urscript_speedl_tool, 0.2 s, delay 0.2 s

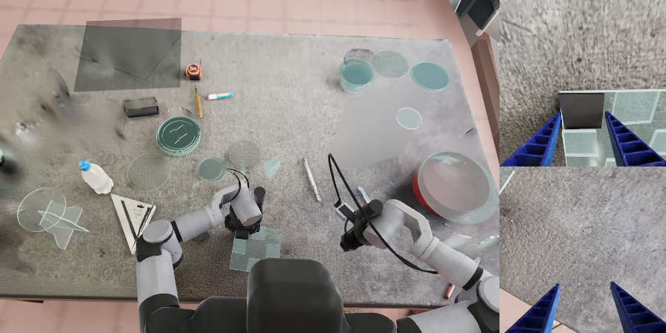R 355 1118 275, -11 98 14, 81 0 59, 62. L -2 1243 332, 0 100 0, 99 0 -12, 56. Camera 1263, 2 90 43, 100 -2 0

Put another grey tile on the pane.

speedl(in_tool([0.000, 0.000, 0.000, 0.00, 0.00, 0.00]), a=5) # right
rq_move(100) # right
speedl(in_tool([-0.001, -0.005, -0.026, 0.00, 0.00, 0.00]), a=5) # left
rq_move(120) # left
